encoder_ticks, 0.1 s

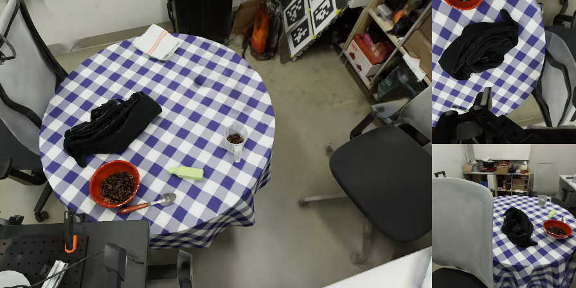R joints -2 -26 -5 -142 2 125 -7, 445 -43 495, 17 5 -98, -1 100 5, 87. Camera 11 -503 921, 46 -2 -89, -5 -100 0
2025,1747,1992,436,2075,3468,1966,87

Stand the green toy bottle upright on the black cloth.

2025,1814,1947,454,2059,3452,1846,87
